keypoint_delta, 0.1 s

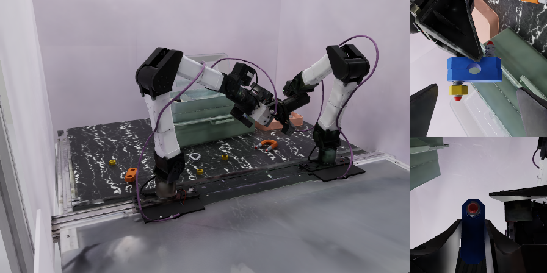R 214 413 1312, -89 39 -24, 26 -2 -97, 26. L 178 378 1263, 57 54 62, -57 80 -17, 90. Camera 583, 0 37 93, 100 0 0

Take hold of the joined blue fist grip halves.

R500500500507500474494501524 L501497504497499506500490505
